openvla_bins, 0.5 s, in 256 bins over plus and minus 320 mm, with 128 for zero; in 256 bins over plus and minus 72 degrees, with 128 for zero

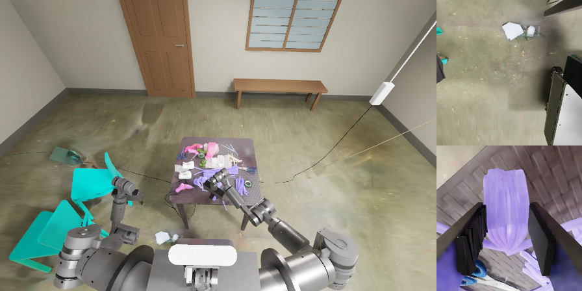R -22 383 1369, 3 55 84, -81 -47 34, 31. L -577 394 1242, -2 65 76, 100 3 0, 96. Camera 1306, 2 -68 -73

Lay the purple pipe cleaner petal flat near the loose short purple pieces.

118 127 132 134 115 107 73 128 128 128 128 128 128 255
